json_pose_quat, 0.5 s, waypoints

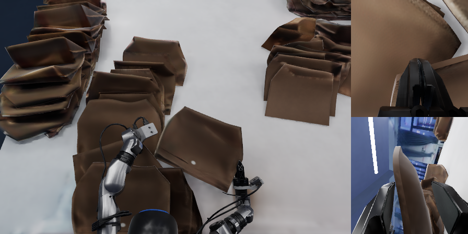R 333 -309 139, 93 7 37, 37 -10 -92, 43. L 425 105 141, 32 -13 -94, -85 -48 -22, 0. Camera 48 -31 1028, 49 -1 -87, 2 -100 2
{"right": {"position": [0.333, -0.309, 0.139], "rotation": [0.569, -0.438, 0.353, -0.600], "gripper": 0.043}, "left": {"position": [0.425, 0.105, 0.141], "rotation": [0.028, -0.842, 0.509, -0.175], "gripper": 0.000}}

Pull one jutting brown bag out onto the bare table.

{"right": {"position": [0.331, -0.310, 0.139], "rotation": [0.570, -0.438, 0.355, -0.599], "gripper": 0.014}, "left": {"position": [0.412, 0.097, 0.180], "rotation": [0.028, -0.826, 0.540, -0.158]}}
